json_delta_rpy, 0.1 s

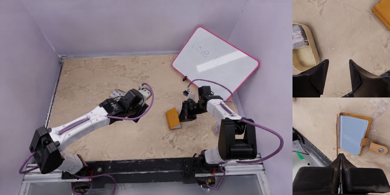R 231 -200 63, 13 65 -74, 11 -76 -64, 0. L 253 29 142, 47 -31 -83, -64 -76 -8, 50. Camera -86 -27 938, 47 0 -88, -4 -100 -2

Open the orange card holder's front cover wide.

{"right": {"position": {"x": -1.0, "y": 10.9, "z": 4.2}, "rotation": {"roll": -2.7, "pitch": -0.4, "yaw": -2.5}}, "left": {"position": {"x": 2.1, "y": 5.2, "z": -1.3}, "rotation": {"roll": 1.8, "pitch": -1.5, "yaw": -3.3}}}
